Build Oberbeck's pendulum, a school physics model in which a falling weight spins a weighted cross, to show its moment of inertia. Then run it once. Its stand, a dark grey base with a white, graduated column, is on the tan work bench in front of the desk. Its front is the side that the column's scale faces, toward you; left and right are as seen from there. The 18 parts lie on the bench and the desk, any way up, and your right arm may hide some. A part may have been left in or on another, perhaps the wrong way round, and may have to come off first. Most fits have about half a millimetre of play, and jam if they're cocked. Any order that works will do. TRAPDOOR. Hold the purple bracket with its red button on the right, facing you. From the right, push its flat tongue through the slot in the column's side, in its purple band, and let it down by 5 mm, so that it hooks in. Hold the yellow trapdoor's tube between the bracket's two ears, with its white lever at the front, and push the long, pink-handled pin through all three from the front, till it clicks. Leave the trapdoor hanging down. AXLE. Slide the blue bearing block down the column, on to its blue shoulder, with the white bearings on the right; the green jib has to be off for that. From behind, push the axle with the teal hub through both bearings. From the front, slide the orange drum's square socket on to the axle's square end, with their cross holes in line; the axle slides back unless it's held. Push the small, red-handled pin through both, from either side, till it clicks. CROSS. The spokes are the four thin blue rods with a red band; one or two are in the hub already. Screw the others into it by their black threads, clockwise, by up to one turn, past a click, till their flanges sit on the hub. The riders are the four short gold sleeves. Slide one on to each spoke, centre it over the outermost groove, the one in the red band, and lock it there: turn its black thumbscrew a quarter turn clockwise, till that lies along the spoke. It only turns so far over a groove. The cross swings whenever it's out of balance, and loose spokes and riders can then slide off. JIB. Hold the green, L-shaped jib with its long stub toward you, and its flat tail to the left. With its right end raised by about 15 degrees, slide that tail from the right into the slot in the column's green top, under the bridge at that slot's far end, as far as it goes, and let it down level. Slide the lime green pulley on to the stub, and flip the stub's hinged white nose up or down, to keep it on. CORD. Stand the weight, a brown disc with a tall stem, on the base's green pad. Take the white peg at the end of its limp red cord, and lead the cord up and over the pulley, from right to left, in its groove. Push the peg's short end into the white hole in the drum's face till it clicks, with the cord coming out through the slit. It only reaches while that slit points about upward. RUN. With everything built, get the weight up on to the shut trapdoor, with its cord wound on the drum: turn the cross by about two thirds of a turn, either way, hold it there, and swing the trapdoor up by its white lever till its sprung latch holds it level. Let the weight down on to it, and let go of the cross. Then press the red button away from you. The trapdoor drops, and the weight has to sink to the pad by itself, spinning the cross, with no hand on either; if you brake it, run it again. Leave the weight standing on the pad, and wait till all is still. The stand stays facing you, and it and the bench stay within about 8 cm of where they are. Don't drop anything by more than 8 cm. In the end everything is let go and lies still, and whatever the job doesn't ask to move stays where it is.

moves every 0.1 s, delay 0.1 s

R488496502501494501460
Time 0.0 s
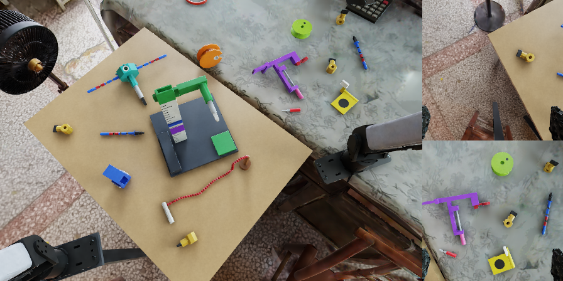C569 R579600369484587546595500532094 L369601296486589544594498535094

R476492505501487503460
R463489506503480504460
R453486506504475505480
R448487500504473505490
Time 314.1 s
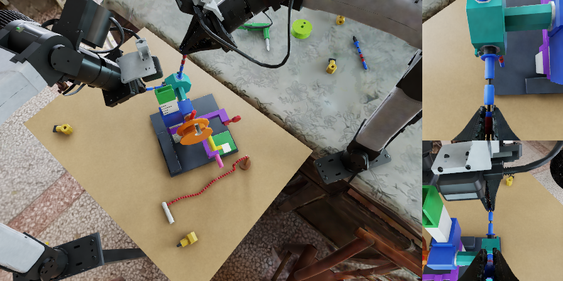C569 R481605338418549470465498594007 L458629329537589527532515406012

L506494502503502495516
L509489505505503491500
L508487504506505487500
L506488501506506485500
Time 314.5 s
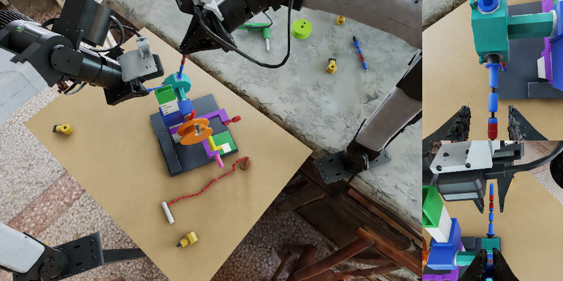C569 R481605338418549470465498594007 L460628330541586529531516406032

L503487497507507484500
L500480499509506483500
L497476499511507480500
L495476497512508477500
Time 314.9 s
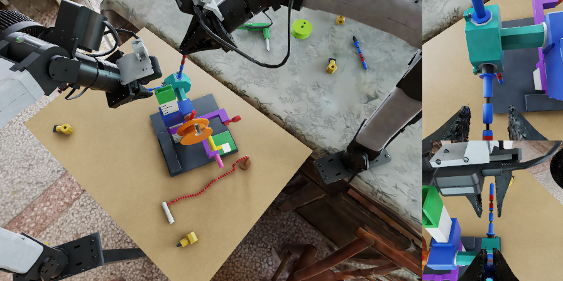C569 R481605338418549470465498594007 L461628330553579530530515406032

L492478495511508476500
L492478494512509475500
L494476494513509474500
L495475493513509474500
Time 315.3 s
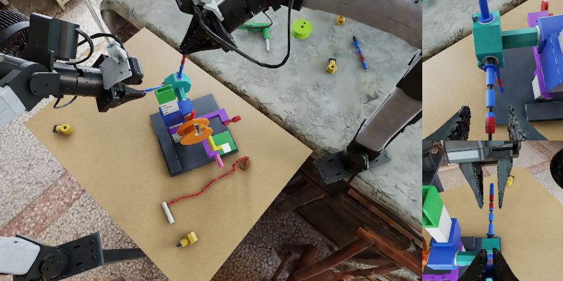C569 R481605338418549470465498594007 L457627328567567531530514406032

L494478494512508476500
L493481494511507478500
L495483494509506483500
L495485494507505485500
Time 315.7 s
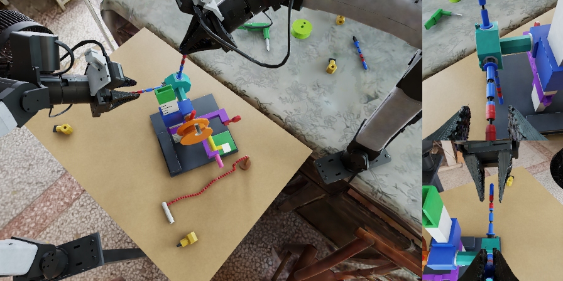C569 R481605338418549470465498594007 L455626328579551532529515405032

L495485494506504486500
L493488493505503486500
L493489493504503489500
L494488493505503489500
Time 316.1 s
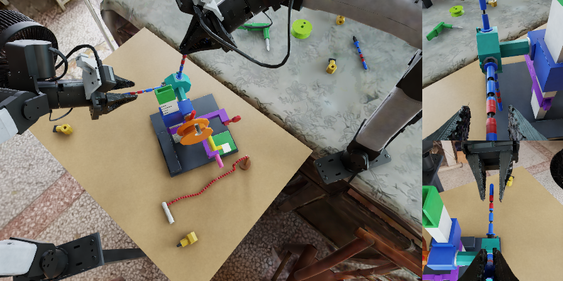C569 R481605338418548470465498594007 L454627327585542532529513405032

L493488494505503488500
L491493492504503487500
L492492493503502489500
L495490494484495485500
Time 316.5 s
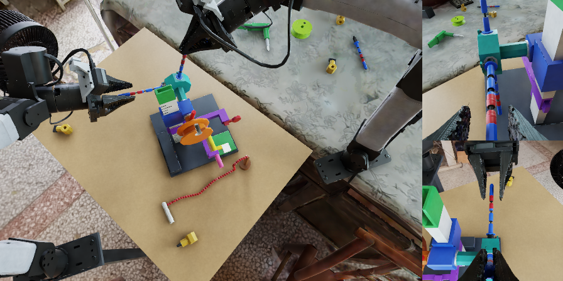C569 R481605338418548470465498594007 L452627327589534532529512405032

L497489494464489480500
L497491494448484476500
L496494494439481474500
L495495494434479474500
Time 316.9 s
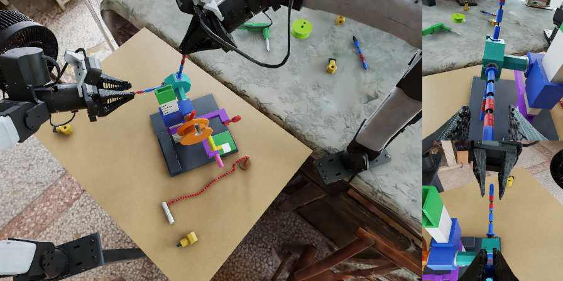C569 R481605338418548470465498594007 L453625327590530532541470414032

L495496494431478473500
L495496494430478473500
L495496494430478473500
L495497494430478473500
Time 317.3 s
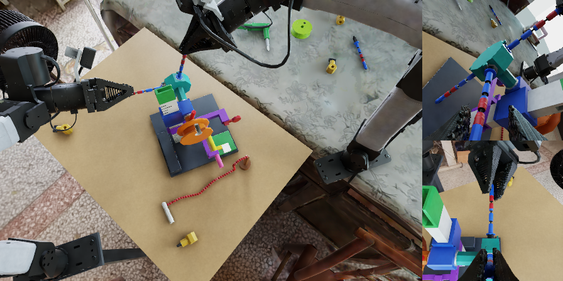C569 R481605338418548470465498594007 L452625328590530533541417463032

L495497494430478473500
L495497494449484479500
L495497494469491486500
L495497494485496492500
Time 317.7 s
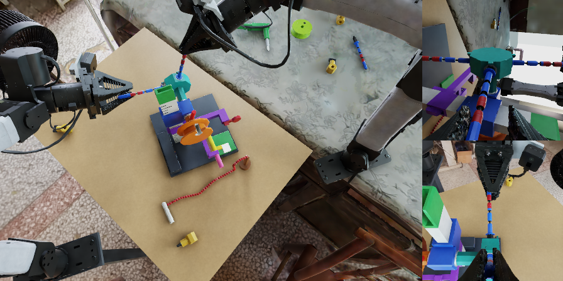C569 R481605338418548470465498594007 L452625328589530533524405520032

L495496494494498495500
L495496495497499497500
L494496495
L495494495
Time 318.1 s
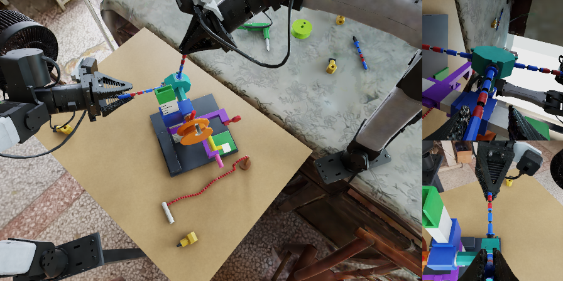C569 R481605338418548470465498594007 L452626327589530533521406528032

L497494496
L500495496
L500497499
L500500500
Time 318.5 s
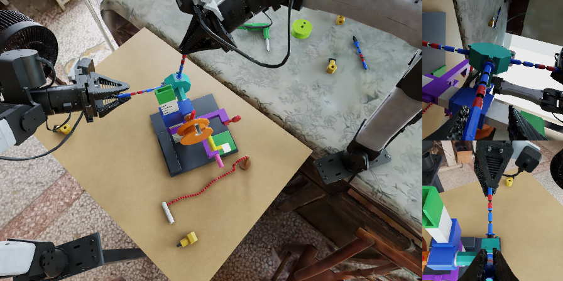C569 R481605338418548470465498594007 L451624326590528533520406527032

hold
hold
L500501500496498498500
L499502500490496496500
L499502500485495494500
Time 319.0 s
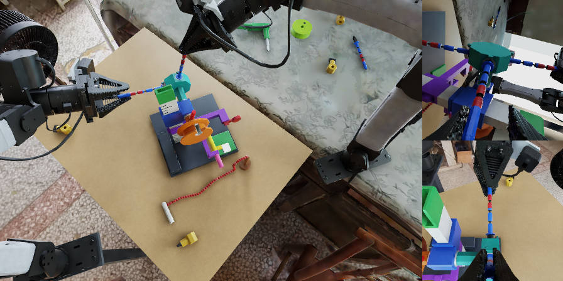C569 R481605338418548470465498594007 L451625326590528533518406530032

L499500501482494493500
L499499501481493492500
L499500501480493492500
L498500500479493492500
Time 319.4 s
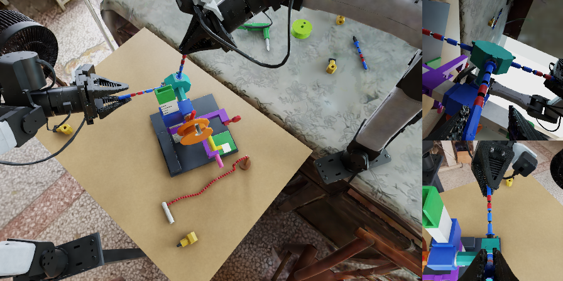C569 R481605338418548470465498594007 L451625326590528534510412547032

L498499501479493492500
L499499501484494494468
L500499500490496496468
L500499500495498497488
